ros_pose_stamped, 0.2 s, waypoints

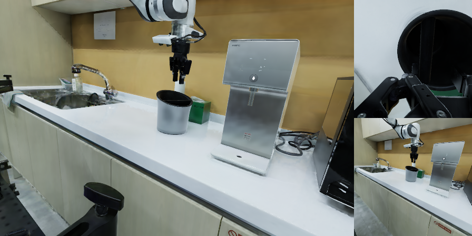R 715 -56 237, 12 5 -99, 39 92 9, 51. Camera 64 -502 290, 80 53 -27, 57 -81 10
pose: {position: {x: 0.7153, y: -0.0557, z: 0.2366}, orientation: {x: 0.201, y: 0.977, z: 0.036, w: 0.054}}
gripper: {position: 0.0507}

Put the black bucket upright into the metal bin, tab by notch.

pose: {position: {x: 0.7172, y: -0.0579, z: 0.2374}, orientation: {x: 0.204, y: 0.977, z: 0.034, w: 0.054}}
gripper: {position: 0.0504}
